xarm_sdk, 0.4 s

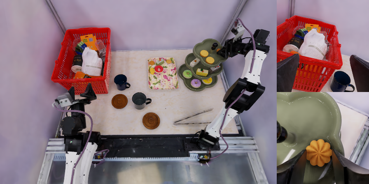R 487 -443 270, 77 43 -48, 48 -88 -2, 43. L 206 323 345, 94 15 31, 7 -97 25, 86. Camera -170 27 954, 49 3 -87, 0 -100 -4
right.set_servo_cartesian([486.8, -443.3, 270.3, -177.0, -61.6, 26.1])
right.set_gripper_position(424)
left.set_servo_cartesian([206.0, 323.4, 345.3, 38.3, -66.6, 148.5])
left.set_gripper_position(850)

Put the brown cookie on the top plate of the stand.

right.set_servo_cartesian([487.5, -436.9, 271.5, -177.7, -60.9, 26.0])
right.set_gripper_position(361)
left.set_servo_cartesian([206.0, 323.5, 345.5, 38.2, -66.5, 148.6])
